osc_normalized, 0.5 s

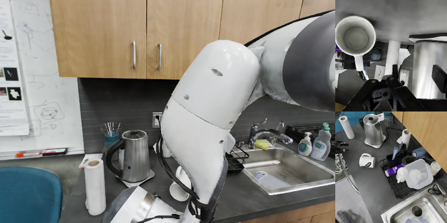R 513 272 95, 70 -64 -32, 64 76 -13, 54. Camera 65 506 549, 79 -55 -25, -56 -82 4

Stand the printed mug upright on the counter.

[-0.141, -0.348, -0.078, -0.033, 0.093, -0.220, -0.09]
